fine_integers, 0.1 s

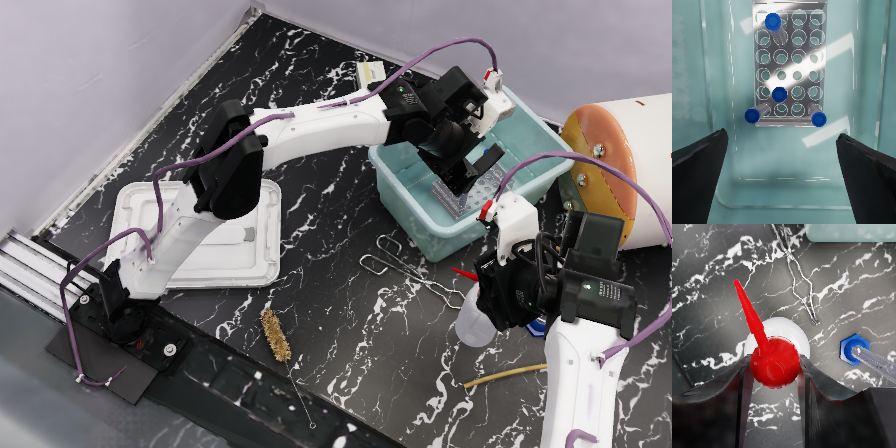R 244 -178 196, 32 62 -72, 88 -47 -1, 33. L 476 -29 116, 57 -30 -76, -47 -88 -2, 85. Camera -191 -185 975, 46 27 -85, 50 -87 0
24437,-17834,19587,-22293,-13332,-8971,3301,47637,-2918,11589,27264,-6974,10036,8538

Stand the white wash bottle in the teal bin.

26440,-16039,25046,-22755,-12911,-8493,0,43460,1121,16599,27549,-8876,8185,8481
